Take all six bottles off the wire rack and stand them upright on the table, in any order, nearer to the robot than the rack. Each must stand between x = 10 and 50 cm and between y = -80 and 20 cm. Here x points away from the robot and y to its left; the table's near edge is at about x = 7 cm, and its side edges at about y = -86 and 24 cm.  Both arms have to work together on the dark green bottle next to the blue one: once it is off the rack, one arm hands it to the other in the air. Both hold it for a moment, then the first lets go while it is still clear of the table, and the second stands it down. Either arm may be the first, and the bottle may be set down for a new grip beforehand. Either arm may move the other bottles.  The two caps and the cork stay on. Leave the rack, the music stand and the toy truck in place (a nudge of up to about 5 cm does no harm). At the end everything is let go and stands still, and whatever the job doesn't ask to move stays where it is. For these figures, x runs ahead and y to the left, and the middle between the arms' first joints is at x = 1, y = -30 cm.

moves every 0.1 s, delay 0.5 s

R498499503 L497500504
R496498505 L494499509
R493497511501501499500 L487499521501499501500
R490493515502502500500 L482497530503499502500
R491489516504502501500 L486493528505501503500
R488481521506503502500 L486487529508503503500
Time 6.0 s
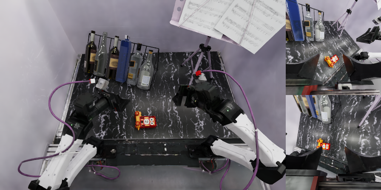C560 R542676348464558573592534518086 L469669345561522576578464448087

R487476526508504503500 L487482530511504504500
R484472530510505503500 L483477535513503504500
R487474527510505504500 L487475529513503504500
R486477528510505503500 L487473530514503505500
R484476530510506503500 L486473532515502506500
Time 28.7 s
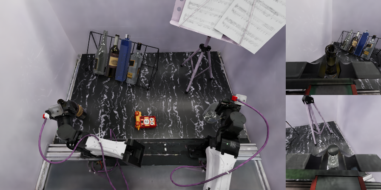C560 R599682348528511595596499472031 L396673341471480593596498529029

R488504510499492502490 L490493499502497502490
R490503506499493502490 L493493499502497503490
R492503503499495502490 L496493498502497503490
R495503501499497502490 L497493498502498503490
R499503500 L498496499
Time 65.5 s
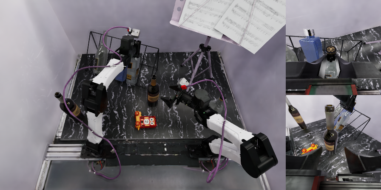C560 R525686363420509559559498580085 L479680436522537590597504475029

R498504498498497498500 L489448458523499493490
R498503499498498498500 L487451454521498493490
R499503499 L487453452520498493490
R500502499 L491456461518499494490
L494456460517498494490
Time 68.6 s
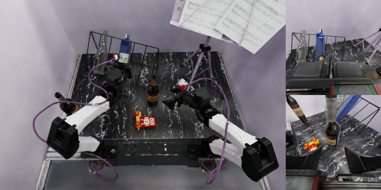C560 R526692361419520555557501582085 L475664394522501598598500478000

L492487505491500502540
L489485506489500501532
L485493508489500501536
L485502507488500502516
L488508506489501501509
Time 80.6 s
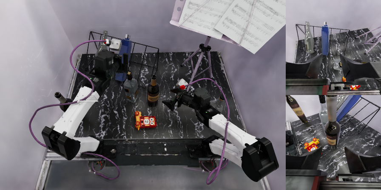C560 R526692361419520555557501582085 L461655393520531593598501479064

L474466538516499502500
L477466539517500503493
L479465540518501503493
L473465546519500504495
L475464540519499504500
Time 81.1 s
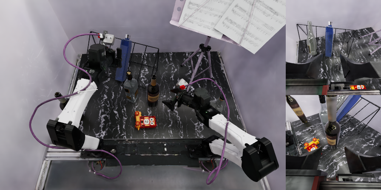C560 R526692361419520555557501582085 L453659402520535591598500479064

L476467540519499504500
L477467541519500504500
L473469547520499505500
L475467541519499505500
L475469541518499505500
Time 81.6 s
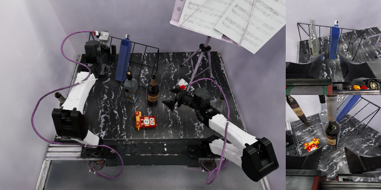C560 R526692361419520555557501582085 L445667414519537591598500479058

L475468542519500506500
L472468548520499506500
L474469541519499506500
L474473541518499506500
L474472542518499506500
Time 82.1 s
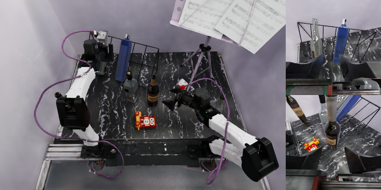C560 R526692361419520555557501582085 L440674423519538590598500479058

L471471548519499507500
L473469541519499506500
L474472538518499507500
L476469535518499506500
L477465537518499507500
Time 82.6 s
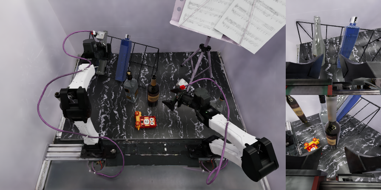C560 R526692361419520555557501582085 L434681434519537591598501479058

L477466535518498506500
L477466531517498507500
L479465527517498506500
L480462525517499506500
L480461524517499506500
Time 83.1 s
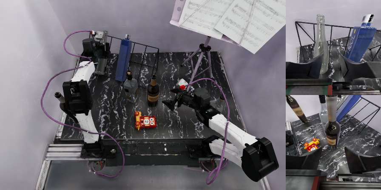C560 R526692361419520555557501582085 L429688444519536591598502479058

L480460524517499507500
L480461523517498507500
L481463523517498507500
L482463521516498506500
L483464519516498506500
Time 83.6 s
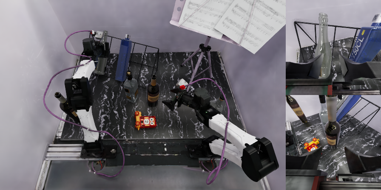C560 R526692361419520555557501582085 L427691448519536591598502479058

L483465517515498506500
L484466516514498506500
L484466516514498506500
L484466515514498506500
L485467514513498505500
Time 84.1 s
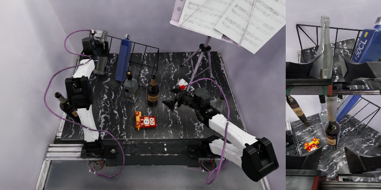C560 R526692361419520555557501582085 L426691451519534592598503479058

L489471510511499504500
L494477507509499502500
L499487504506500501500
L501496501
hold
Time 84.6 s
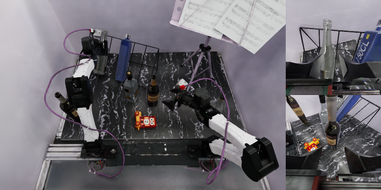C560 R526692361419520555557501582085 L423687453517529594598508480058

L502504498
L502505498
L502505498
L502505498
L502505498
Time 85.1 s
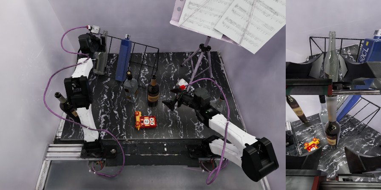C560 R526692361419520555557501582085 L421681455516522596597511481058

L502505498
L501504498
L501503499
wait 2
L501501501499499500493
L502501504499499500493
L502502511499498501494
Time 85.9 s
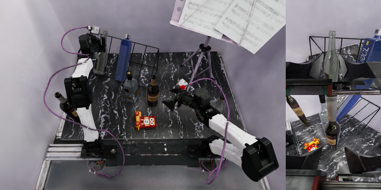C560 R526692361419520555557501582085 L421682455516523596598511481058

L502502517499497502500
L504502524500495504500
L505503526500493506500
L504503525500492507500
L502503524500492508500
L499503522500492508500
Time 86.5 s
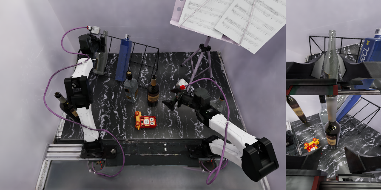C560 R526692361419520555557501582085 L421683456516523596598511481051

L497503521500493507500
L496505519500495505500
L497505517500497504500
L498505514500498503500
L499503512500498503500
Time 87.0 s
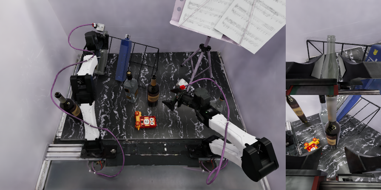C560 R526692361419520555557501582085 L424685465509523597598516487051

L500501509
L500499507
L501498505
L501497504
L501496503
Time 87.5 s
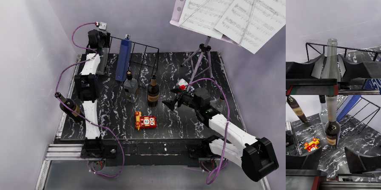C560 R526692361419520555557501582085 L423688471505524597598519491051

L501496503
L501497503501499502460
L501497503501500502460
L501499502500500501462
L498498501501499500465
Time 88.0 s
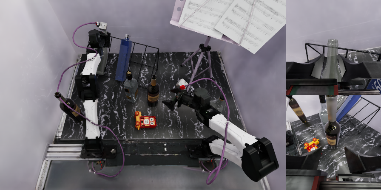C560 R526692361419520555557501582085 L423688472504524597598519491051

L498498501501499500465
L498498500501500500465
L498495500
L498493499502500499490
L497484494504499498490
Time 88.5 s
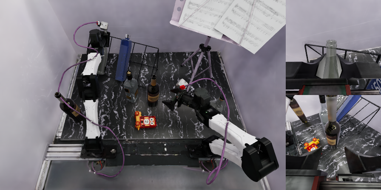C560 R526692361419520555557501582085 L424688473504524597597521491036

L495474490506499497490
L492458479505497495490
L488443467503496493490
L484431455502495491490
L484436461503495492490
L482430457504495491490
L484432462510497492490
L489436469511498494490
